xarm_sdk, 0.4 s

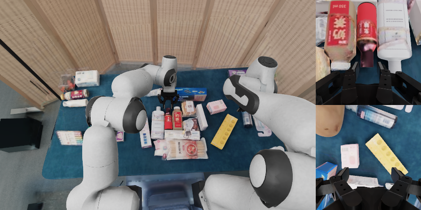R 423 -384 222, 0 0 -100, -98 -20 0, 80. L 516 -39 54, -43 4 -90, 9 100 0, 36. Camera 8 39 1064, 46 -1 -89, -6 -100 -2
right.set_servo_cartesian([422.7, -384.0, 222.2, 179.8, 0.0, -78.6])
right.set_gripper_position(801)
left.set_servo_cartesian([516.4, -38.6, 54.2, 179.9, -25.3, 175.0])
left.set_gripper_position(356)

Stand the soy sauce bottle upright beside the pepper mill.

right.set_servo_cartesian([422.5, -383.9, 222.1, 179.8, 0.0, -78.5])
right.set_gripper_position(803)
left.set_servo_cartesian([505.0, -37.6, 30.1, 179.9, -25.2, 175.1])
left.set_gripper_position(363)
